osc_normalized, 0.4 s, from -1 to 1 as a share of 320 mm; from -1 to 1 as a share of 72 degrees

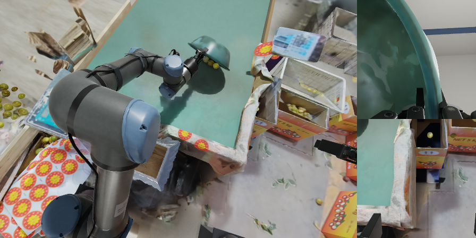R 377 -367 826, 49 1 -87, -3 -100 -2, 87. L 824 35 599, 94 -35 1, -3 -4 100, 12. Camera 146 36 1240, 40 3 -91, 28 -95 9

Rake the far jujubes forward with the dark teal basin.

[0.000, 0.000, 0.000, 0.000, 0.000, 0.000, -1.00, -0.061, 0.025, 0.001, 0.003, 0.006, 0.000, 1.00]
